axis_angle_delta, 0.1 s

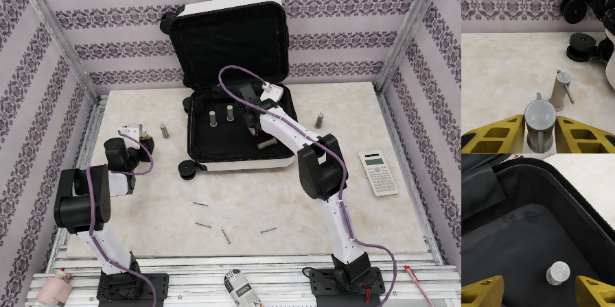R 531 -125 128, 66 -37 -65, -51 -86 -3, 51. L 461 306 96, 92 -19 -35, -17 -98 7, 20. Camera -174 -15 977, 54 3 -84, -2 -100 -4

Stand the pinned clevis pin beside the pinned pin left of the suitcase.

right position: 0.0 -2.1 0.5; rotation: -0.70 -0.07 -0.71 4.8; gripper: 5.1
left position: 5.6 2.2 3.6; rotation: 0.22 -0.65 0.73 13.6; gripper: 0.0
